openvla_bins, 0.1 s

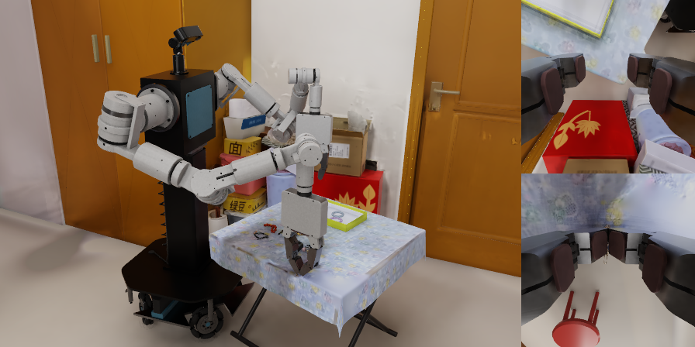R 138 329 1625, 1 94 34, 73 23 -64, 13. L 231 8 2198, 0 94 34, -93 -13 34, 71. Camera 873, 0 -94 -34

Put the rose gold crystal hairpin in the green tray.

128 128 127 128 128 128 33 128 128 128 128 128 128 177
